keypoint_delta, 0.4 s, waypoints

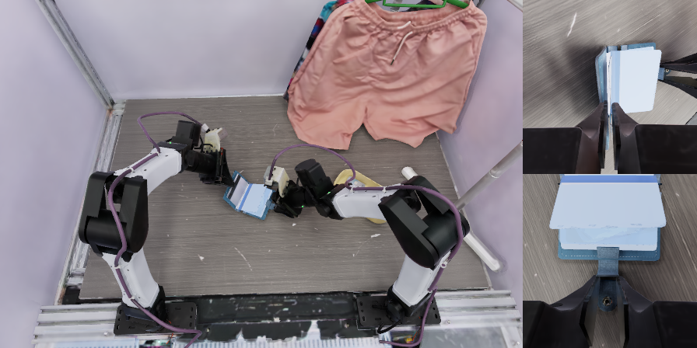R 36 885 393, -72 65 24, 34 3 94, 20. L -104 839 451, 63 74 23, 77 -57 -29, 5. Camera 904, -1 87 49, 100 1 0

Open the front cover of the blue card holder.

R501499500509503524497501487 L461544512542444487559448481
